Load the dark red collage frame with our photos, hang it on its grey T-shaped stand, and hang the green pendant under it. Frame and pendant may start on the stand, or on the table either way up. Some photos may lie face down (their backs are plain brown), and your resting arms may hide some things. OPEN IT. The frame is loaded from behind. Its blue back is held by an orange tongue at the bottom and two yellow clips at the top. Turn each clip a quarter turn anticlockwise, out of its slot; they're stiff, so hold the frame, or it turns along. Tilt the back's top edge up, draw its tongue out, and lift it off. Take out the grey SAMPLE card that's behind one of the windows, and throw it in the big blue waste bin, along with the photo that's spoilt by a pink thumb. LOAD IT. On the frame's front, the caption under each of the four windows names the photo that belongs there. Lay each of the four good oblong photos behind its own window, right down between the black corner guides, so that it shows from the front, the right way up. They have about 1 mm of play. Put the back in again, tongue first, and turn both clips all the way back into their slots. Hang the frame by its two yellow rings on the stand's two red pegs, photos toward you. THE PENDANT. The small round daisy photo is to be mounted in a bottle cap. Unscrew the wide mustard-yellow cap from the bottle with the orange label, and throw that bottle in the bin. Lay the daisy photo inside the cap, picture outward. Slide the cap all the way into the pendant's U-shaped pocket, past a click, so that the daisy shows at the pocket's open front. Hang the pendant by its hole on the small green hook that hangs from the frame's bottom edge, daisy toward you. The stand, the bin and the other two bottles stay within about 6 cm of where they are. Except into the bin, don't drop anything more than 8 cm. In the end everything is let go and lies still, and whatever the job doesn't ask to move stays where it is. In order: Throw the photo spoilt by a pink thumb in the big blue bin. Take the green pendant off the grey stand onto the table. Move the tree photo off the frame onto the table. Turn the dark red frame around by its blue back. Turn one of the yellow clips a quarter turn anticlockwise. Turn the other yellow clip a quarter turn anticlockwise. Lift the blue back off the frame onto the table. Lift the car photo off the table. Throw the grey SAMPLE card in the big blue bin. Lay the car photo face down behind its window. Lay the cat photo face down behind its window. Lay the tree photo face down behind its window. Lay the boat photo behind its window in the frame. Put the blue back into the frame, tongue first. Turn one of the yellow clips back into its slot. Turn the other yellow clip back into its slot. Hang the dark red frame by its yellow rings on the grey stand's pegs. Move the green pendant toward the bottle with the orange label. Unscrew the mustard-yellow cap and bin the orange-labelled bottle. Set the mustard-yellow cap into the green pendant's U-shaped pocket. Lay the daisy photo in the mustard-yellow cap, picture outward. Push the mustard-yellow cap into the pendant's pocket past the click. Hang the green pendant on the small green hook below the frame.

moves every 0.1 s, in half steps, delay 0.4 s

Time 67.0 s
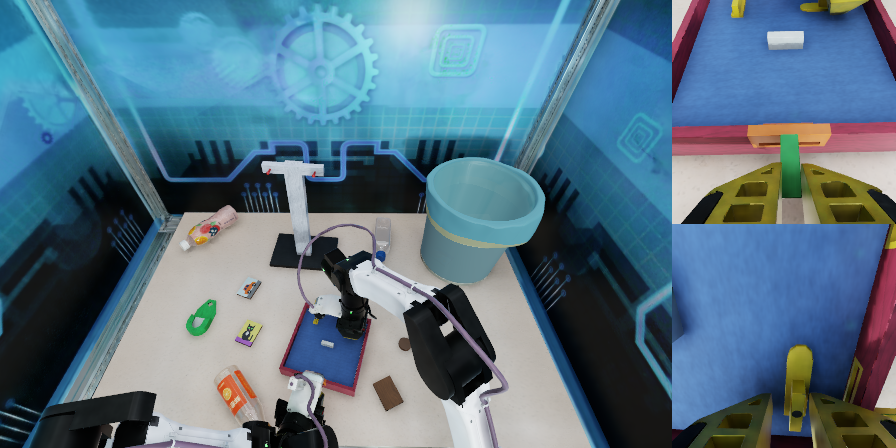C547 R511696342501600498521502598018 L487695307522557579596501473010

R492458512511504506500
R491448514512504508500
R491438514514504509500
R486426515512514508500
R484418515510522508500
R480432510507538505500
R482454500503548503500
R481474491497554500500
R479484492496558501500
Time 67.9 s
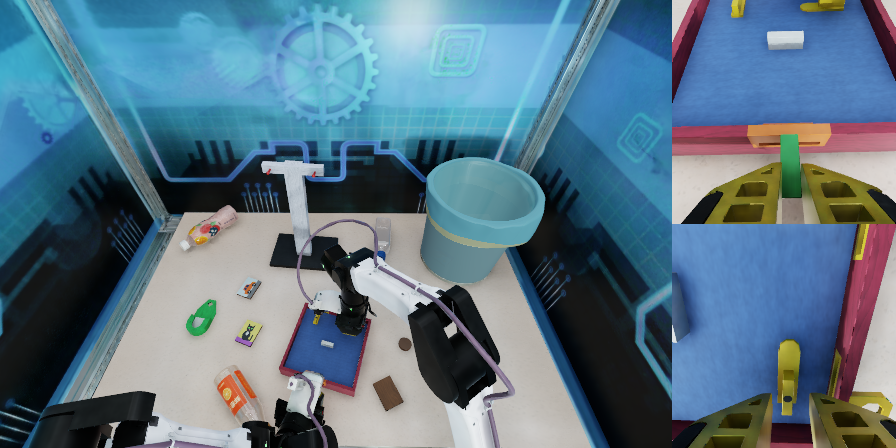C547 R510692344499600502523498597018 L487695307522557579596501473010

R478490496496560501500
R479502498493562498500
R478512496492562497500
R478516496492562497500
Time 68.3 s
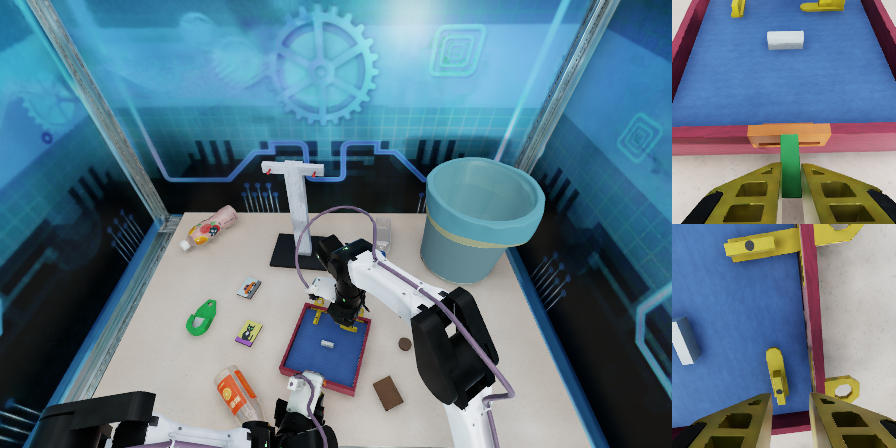C547 R506685346497600506545496589018 L487695307522557579596501473010

R479516495492562497500
R480512496492562497500
R479512498492562497500
R479512498492562497500
